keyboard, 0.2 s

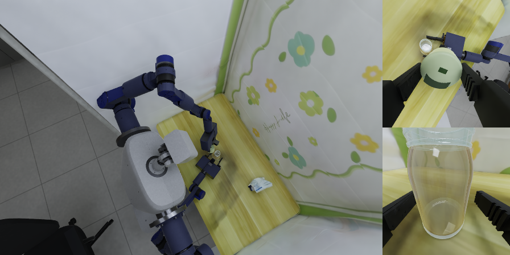R 178 1396 271, 61 17 77, 79 0 -62, 74. L 117 1205 287, 13 91 -39, -43 -30 -85, 46. Camera 1429, 0 95 33, 100 0 0

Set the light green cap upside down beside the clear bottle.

R> a20 r47 s29 k1 l1 L> x46
